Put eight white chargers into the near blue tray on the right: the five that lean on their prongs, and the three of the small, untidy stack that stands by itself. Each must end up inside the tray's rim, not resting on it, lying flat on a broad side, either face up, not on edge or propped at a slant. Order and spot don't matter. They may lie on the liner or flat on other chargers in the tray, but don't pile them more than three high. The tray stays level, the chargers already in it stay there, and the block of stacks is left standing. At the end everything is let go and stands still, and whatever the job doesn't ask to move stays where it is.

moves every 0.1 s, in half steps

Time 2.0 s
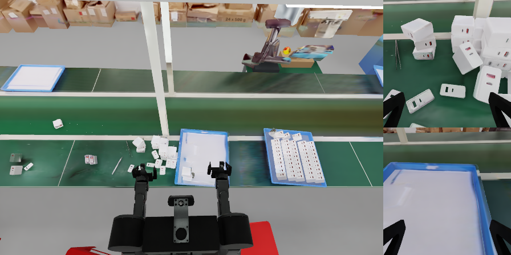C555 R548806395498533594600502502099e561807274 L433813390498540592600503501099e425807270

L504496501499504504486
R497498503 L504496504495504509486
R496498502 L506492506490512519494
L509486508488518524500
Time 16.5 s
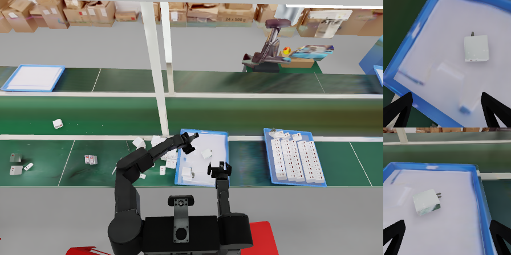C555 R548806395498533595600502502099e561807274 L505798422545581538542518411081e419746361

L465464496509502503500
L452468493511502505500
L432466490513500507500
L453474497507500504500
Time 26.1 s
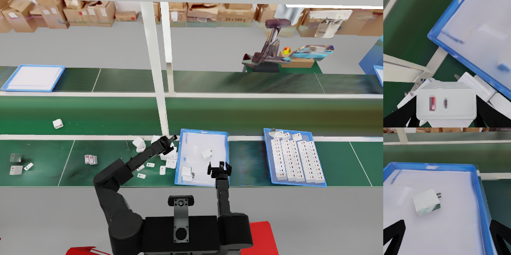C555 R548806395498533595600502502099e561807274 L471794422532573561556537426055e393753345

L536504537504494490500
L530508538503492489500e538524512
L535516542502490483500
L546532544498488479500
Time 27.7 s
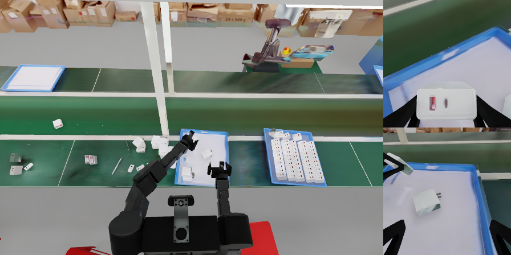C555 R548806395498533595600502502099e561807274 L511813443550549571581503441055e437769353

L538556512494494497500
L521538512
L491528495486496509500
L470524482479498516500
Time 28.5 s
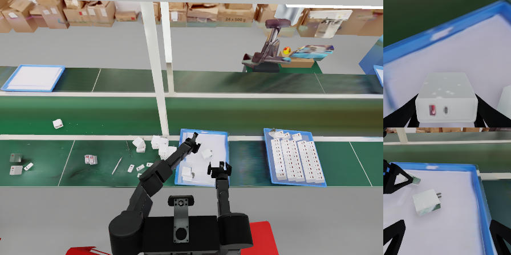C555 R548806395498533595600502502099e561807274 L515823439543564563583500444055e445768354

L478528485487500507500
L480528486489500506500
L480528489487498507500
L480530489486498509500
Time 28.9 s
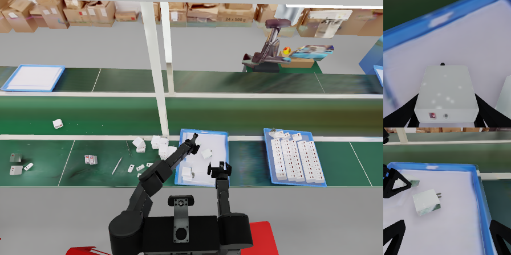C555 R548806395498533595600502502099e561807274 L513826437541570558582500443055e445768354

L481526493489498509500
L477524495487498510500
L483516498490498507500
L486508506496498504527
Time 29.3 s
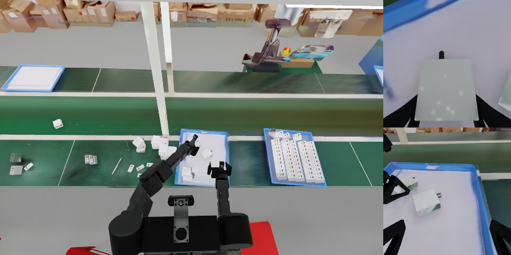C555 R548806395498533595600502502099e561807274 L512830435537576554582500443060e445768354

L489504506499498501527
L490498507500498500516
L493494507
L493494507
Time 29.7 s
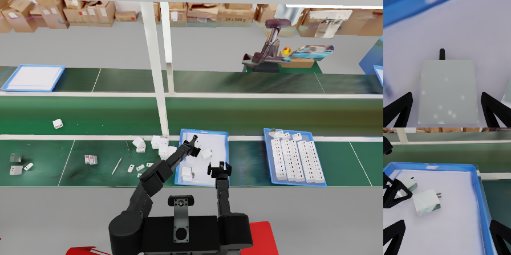C555 R548806395498533595600502502099e561807274 L511831435537576553582500443081e445768354

L492498506
L493498504
L496496504
L499496504
L499496504
L496498504
L497496503
hold
L501496501
L501496501
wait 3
L499488499
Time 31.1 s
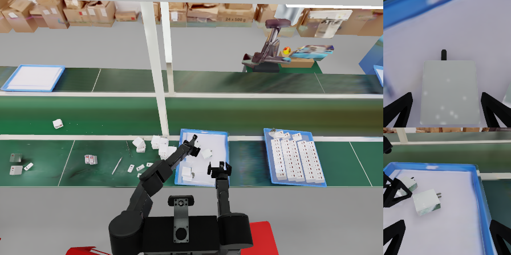C555 R548806395498533595600502502099e561807274 L511831435537577553582500443081e444768354

L497476494
L488444486
L481422476
L465410470501504496500
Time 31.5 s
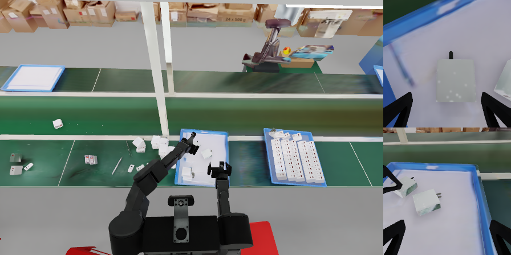C555 R548806395498533595600502502099e561807274 L507819433534578552583502444081e436768354

L454412464500506497500
L440436476500506497500
L436460486
L433472491497502500500
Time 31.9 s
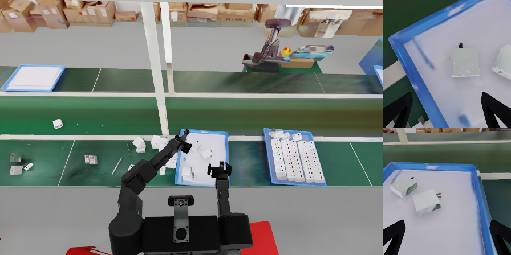C555 R548806395498533595600502502099e561807274 L495807429536579550581501441081e421766351

L456482494
L455488498500502500500
L445488497
L419482503499500501500e446496478
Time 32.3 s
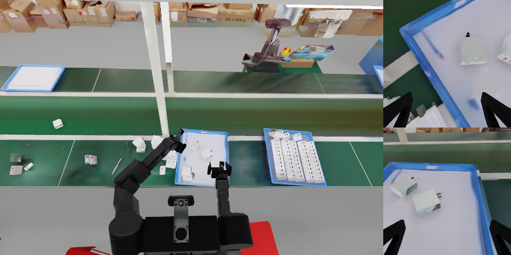C555 R548806395498533595600502502099e561807274 L488806427537580548579500439081e414765350

L435488507
L446490507
L443494498500504500500
L426492502499502501500
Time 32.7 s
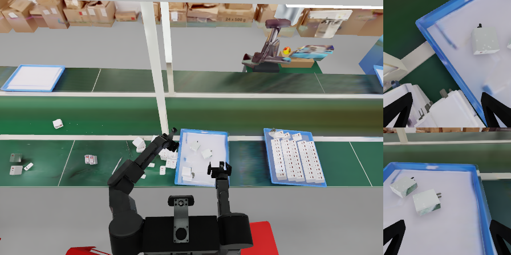C555 R548806395498533595600502502099e561807274 L474803428537581546578500437081e406763347

L434494508
L439490511
L438490507500502500500
L418492510
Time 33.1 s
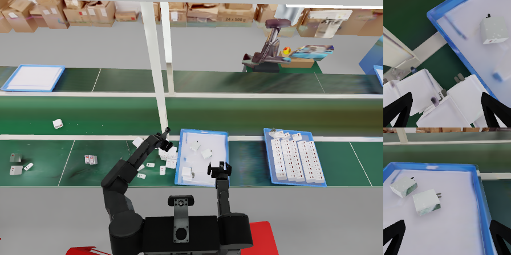C555 R548806395498533595600502502099e561807274 L464802428538581544576500435081e399761344

L424494516499494501500
L431496514499494501500
L435496510
L422496509
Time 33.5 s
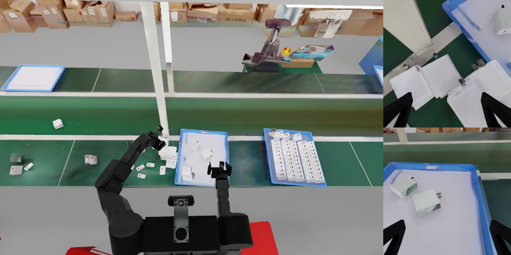C555 R548806395498533595600502502099e561807274 L452801429538582544576500435081e393757342

L427498510499494501500e477496484
L429498510e480496486
L432502507
L418508507
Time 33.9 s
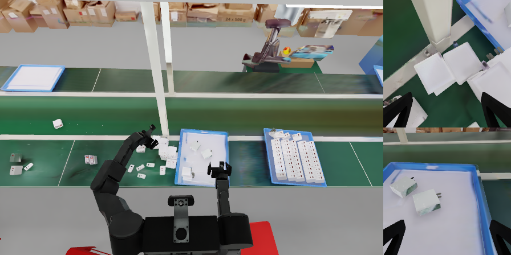C555 R548806395498533595600502502099e561807274 L441800431538582543576500435081e389756340

L427506507499494501500
L429506507499494501500
L435508504
L421510507
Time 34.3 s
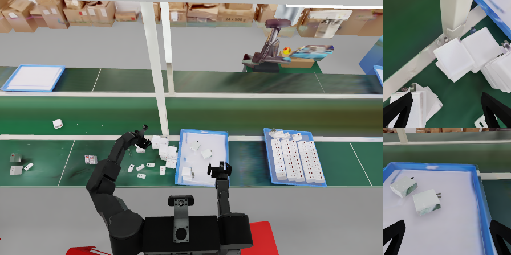C555 R548806395498533595600502502099e561807274 L429801432538582543575500434081e386753339

L425510506497492503500
L441514504499494501500
L460516504
L458518504
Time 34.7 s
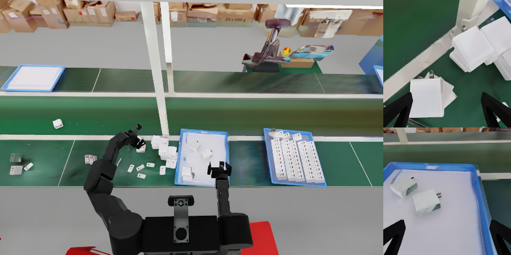C555 R548806395498533595600502502099e561807274 L420803433538581544576499436081e384751338

L459518502
L466516501
L470514499
L472512501
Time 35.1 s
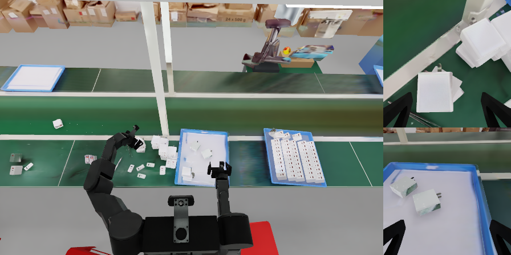C555 R548806395498533595600502502099e561807274 L416805433538581544577499436081e384750339

L472510501
L472510501
L476510499
L482510499
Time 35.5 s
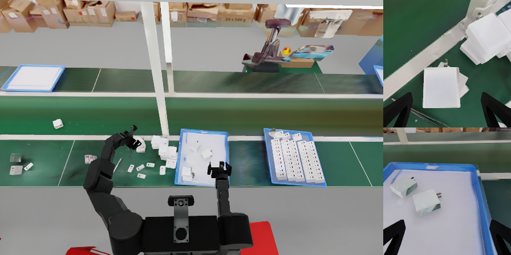C555 R548806395498533595600502502099e561807274 L413806433538581544577499436081e384749339

L487506499
L490504499
L492502500
L492504500
L493504499
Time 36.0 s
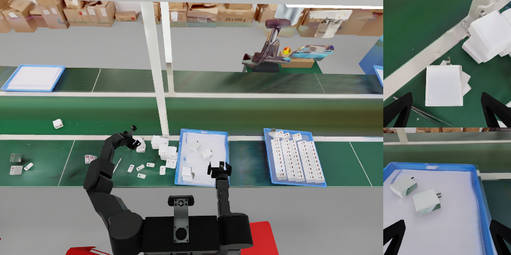C555 R548806395498533595600502502099e561807274 L412807434537581545577499437081e384749339

L496502499
L497502497
hold
hold
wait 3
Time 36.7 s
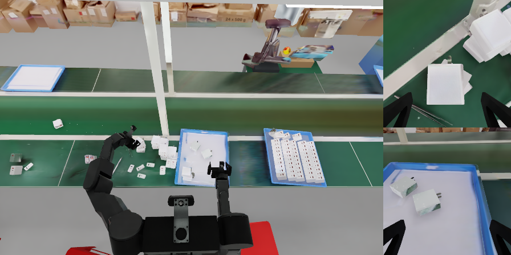C555 R548806395498533595600502502099e561807274 L412807433537582545578499437081e384749339

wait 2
L503520506
L506532508
L506538508
L523528511
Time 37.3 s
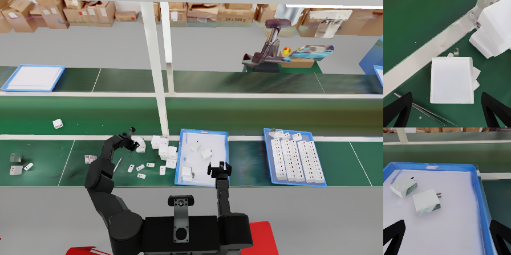C555 R548806395498533595600502502099e561807274 L410812434536582545578500438081e386749340

L526518514
L519510512
L516506512
L516506512
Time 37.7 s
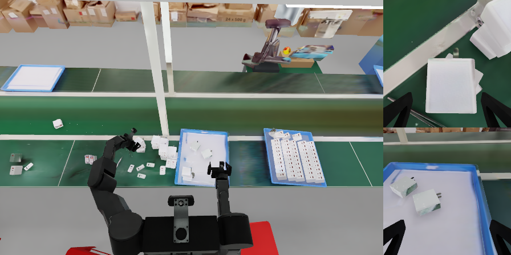C555 R548806395498533595600502502099e561807274 L410816435536582545578500438081e388750342

L519508512500502500480
L520508514500502500480
L520502511501502499490
L516496510
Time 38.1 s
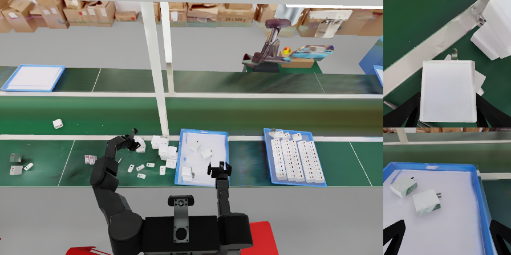C555 R548806395498533595600502502099e561807274 L411818435535582544578500437060e390750344

L516494507
L516494507
L514494505
L514496505
L513496507
L511496505
L507496504
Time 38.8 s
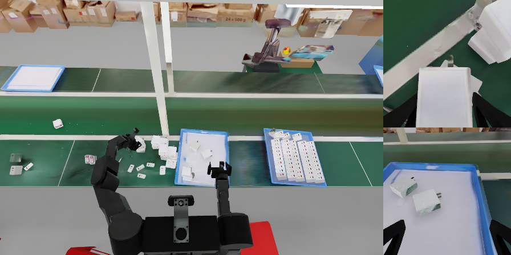C555 R548806395498533595600502502099e561807274 L413817436536582545577500437060e391750345

hold
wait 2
L499500499500500500495
L499500499500500500495
L497500500500500500495
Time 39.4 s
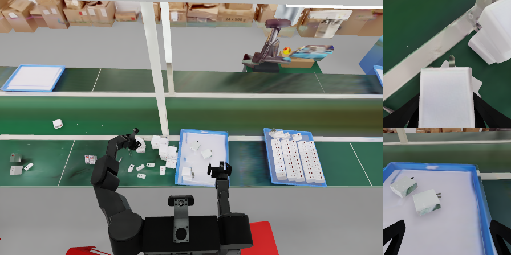C555 R548806395498533595600502502099e561807274 L413817436536582545577500437056e391750345

L496500499500500500495
L497500500500500500495
L499500501500500500495
L501486499499502501507
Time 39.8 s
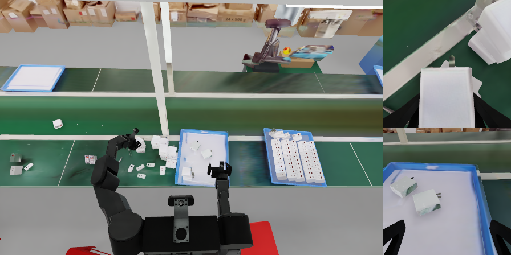C555 R548806395498533595600502502099e561807274 L413817436536582544577500437055e391750345

L504474496
L530452492501516501500
L542442482502528504500
L556434482502532507500
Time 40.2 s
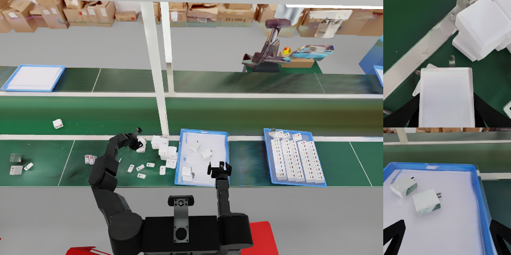C555 R548806395498533595600502502099e561807274 L419811432538585536569500428055e389748344

L572426486503538508500
L580434486504536507500
L575450486503530508500
L566466480500528506500
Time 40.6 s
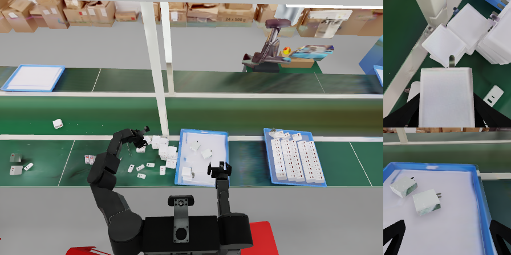C555 R548806395498533595600502502099e561807274 L430801428539588528552504414055e389745345

L572470483502528504500
L582472484502528504500
L590472478500530506500
L563478489501520501500
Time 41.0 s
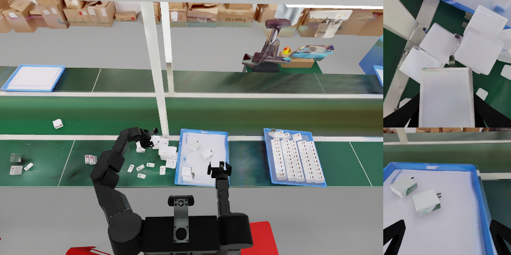C555 R548806395498533595600502502099e561807274 L441798425538590520538505408055e392744348

L562484487501518501500
L565490482499520504500e527512515
L587490476500526503500e537514519
L579490484500518497500
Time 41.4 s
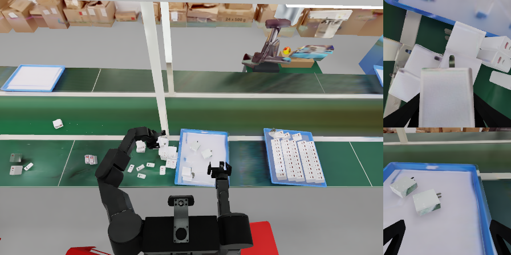C555 R548806395498533595600502502099e561807274 L451797422536592515526505403055e397745351

L569502480499516499500
L565512479497516503500
L580514474497520503500
L572510477499518501500
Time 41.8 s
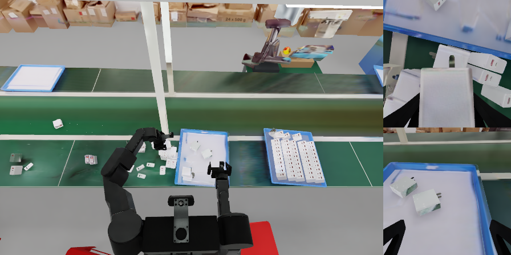C555 R548806395498533595600502502099e561807274 L465798418537592509515504401055e403746354

L565516479499516501500
L560526480499514501500
L572534477497514503500
L562526479496512499500
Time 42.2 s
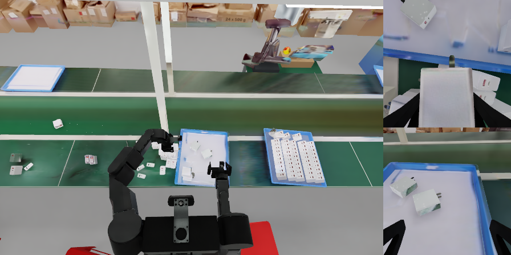C555 R548806395498533595600502502099e561807274 L477800416536593506505505400055e411748357

L555534480494510500500
L548548482494508503500
L562558476494510503500
L556546473494508500500
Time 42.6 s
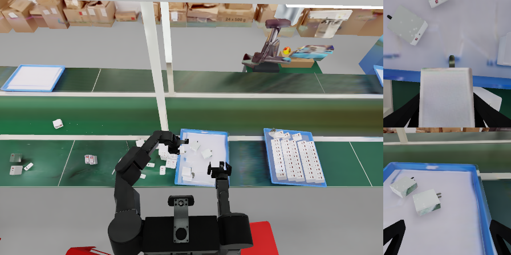C555 R548806395498533595600502502099e561807274 L485805415535594504500504400055e418749360

L549552475493508499500
L543560481494506500500
L549570478492506503500
L546554475493506502500
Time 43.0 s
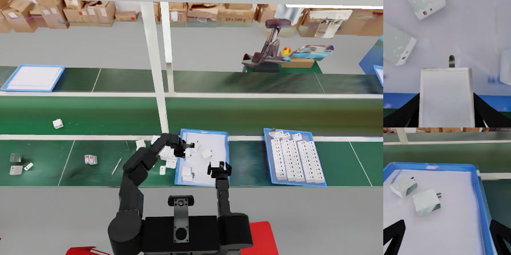C555 R548806395498533595600502502099e561807274 L496814412534594500494503400055e428751361

L531552480494502500500
L518554487
L512558484493500502500
L518550478493502502500
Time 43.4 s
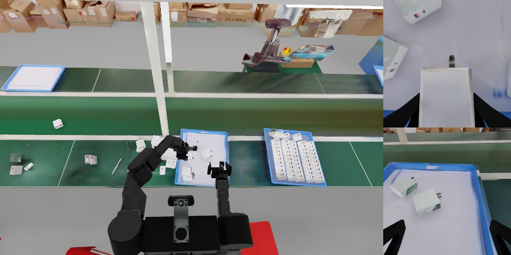C555 R548806395498533595600502502099e561807274 L498821412535594500493502400055e433752362

L519538483
L512534484
L510534484
L508528483
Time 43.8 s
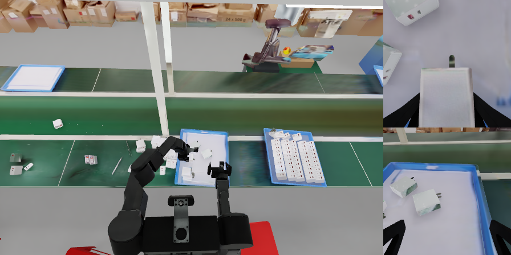C555 R548806395498533595600502502099e561807274 L500825411534594499493501400055e437753362

L505526483
L504526484
L498530484
L501526484
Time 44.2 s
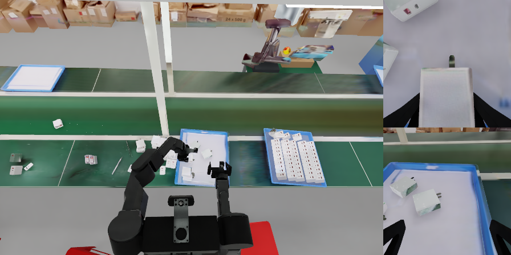C555 R548806395498533595600502502099e561807274 L499827411534594499493501400055e437753362

L504522484496502499527
L505518486496502499527
L505516486497500500517
L507512487
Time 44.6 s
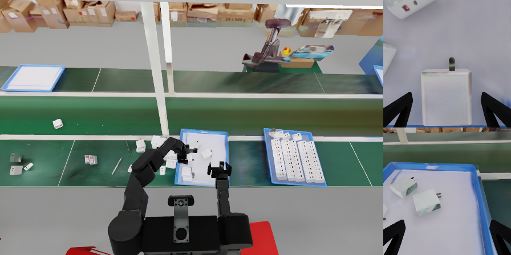C555 R548806395498533595600502502099e561807274 L499828411535594499493501400081e437753362

L507512484
L507514484
L507512487
L505506491
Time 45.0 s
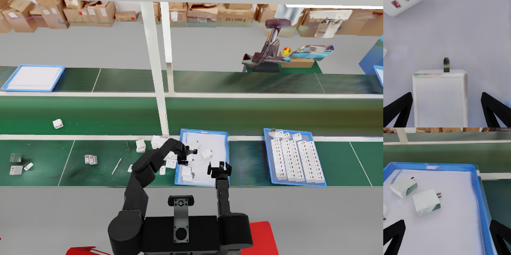C555 R548806395498533595600502502099e561807274 L499830410534594497493500400081e437754361

L506500497
L506498497
hold
hold
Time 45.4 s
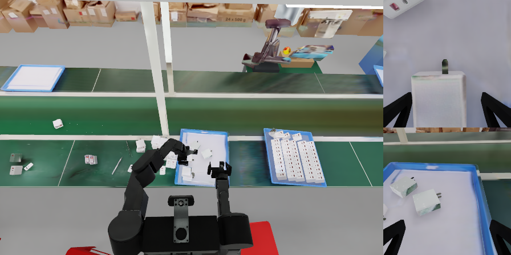C555 R548806395498533595600502502099e561807274 L500830409534594497493500400081e437754361

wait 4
L497488500
L496478502500498500500
L480456509503488500500
L462442516503478500500
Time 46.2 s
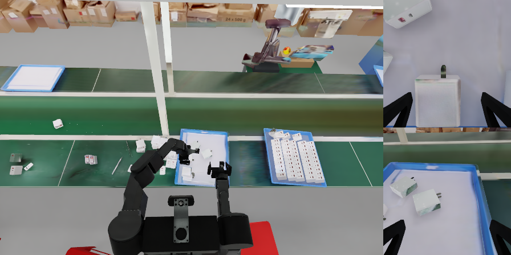C555 R548806395498533595600502502099e561807274 L501824409533594499497499400081e434755360

L438436524504470498500
L434434525507464498500
L437432520508466497500
L440434517506466497500
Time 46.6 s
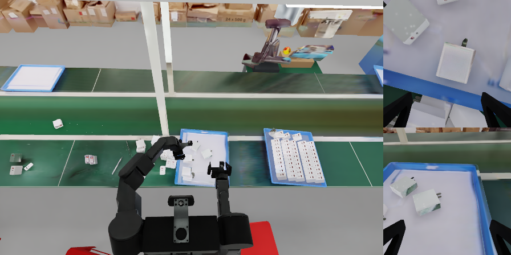C555 R548806395498533595600502502099e561807274 L489812413532594510524502403081e419758355

L434440520506466497500
L431444520506466497500
L425452517503464497500
L424454516503464497500
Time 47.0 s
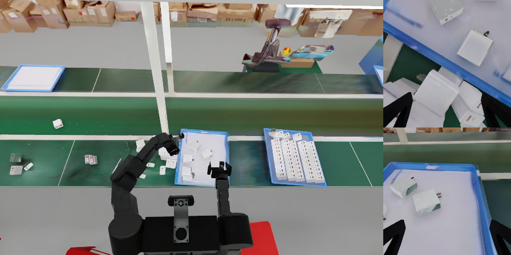C555 R548806395498533595600502502099e561807274 L477802417529594519548503413081e409759351

L424460516501464499500
L424464516501464499500e447478483
L424470516501464499500e449472487
L414472520502464504500
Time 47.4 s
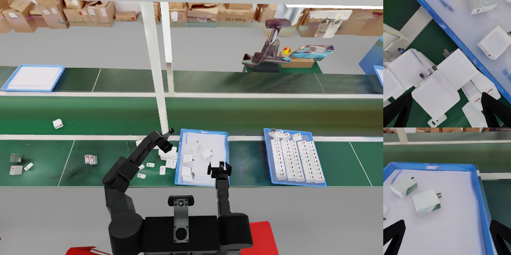C555 R548806395498533595600502502099e561807274 L463797419524594525571501429081e401758347

L421470521501464501500
L428472520501464499500
L423480523500462500500e464472491
L418490522500462503500e463468492
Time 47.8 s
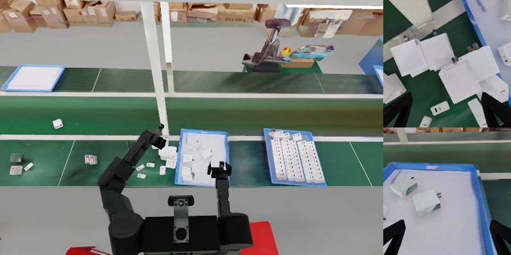C555 R548806395498533595600502502099e561807274 L451795422519594528587498451081e396757345

L416496522500464506500
L421490527501462501500
L424496527500462503500
L420508526497460503500e487478502
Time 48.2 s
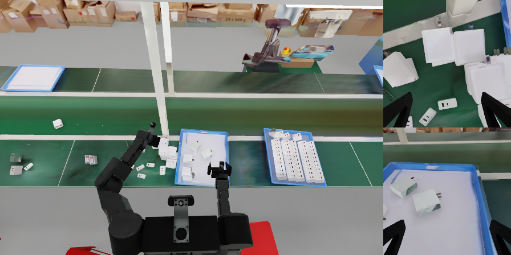C555 R548806395498533595600502502099e561807274 L441797425511595530596497474081e394756344

L423518523497460503500e490478504
L420518523496460507500
L428516526497460506500
L437520528497460503500
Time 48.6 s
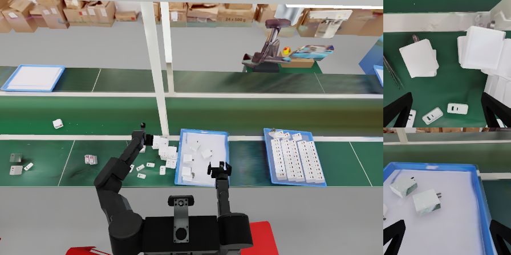C555 R548806395498533595600502502099e561807274 L427804427501596528600498502081e394755344

L450524527497462503500
L462522525497468503500
L469510520499478501500e513484518
L468506519501484501500e506480514
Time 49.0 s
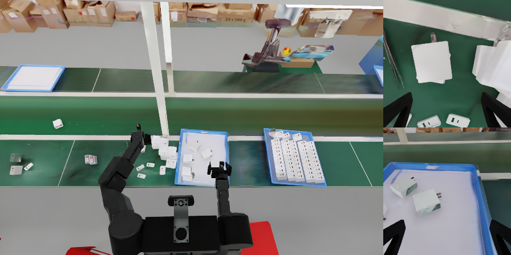C555 R548806395498533595600502502099e561807274 L423811430496597525598498521082e398756346

L465498522502488504500
L469500518500490503500
L479500516501492501500
L486496517503494500500
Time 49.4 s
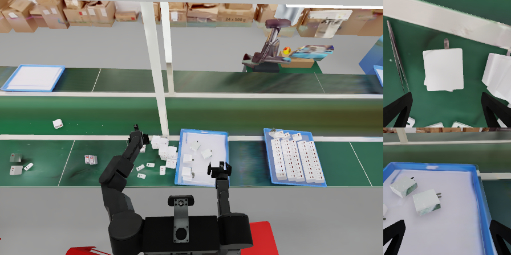C555 R548806395498533595600502502099e561807274 L419814431494597524596500526081e399755348

L486496517501494501500
L483496514501494501500
L482492516503494500500
L485490516
